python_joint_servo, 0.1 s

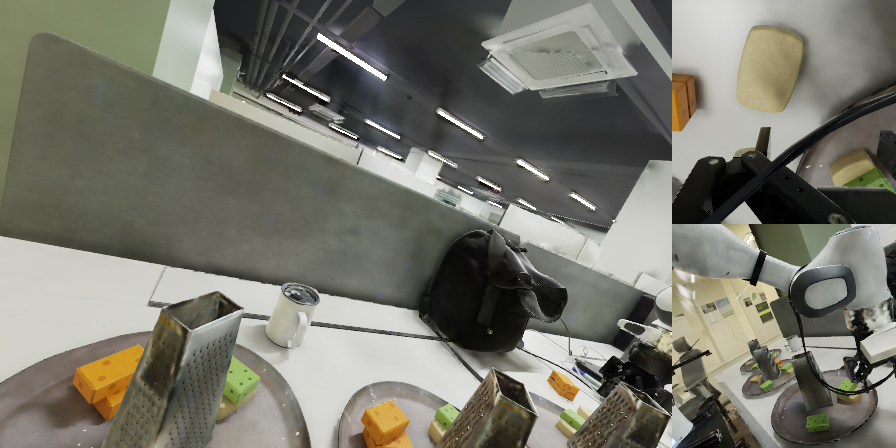R joints -65 50 23 -89 -12 132 -98, 502 -473 83, 7 13 -99, -84 55 1, 81. Camera 312 513 346, 88 -45 -16, -37 -86 36
arm.servo_j([-1.128, 0.877, 0.405, -1.550, -0.206, 2.307, -1.706])
arm.gripper.move(0.081)

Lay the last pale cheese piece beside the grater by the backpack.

arm.servo_j([-1.092, 0.969, 0.371, -1.424, -0.178, 2.319, -1.590])
arm.gripper.move(0.080)
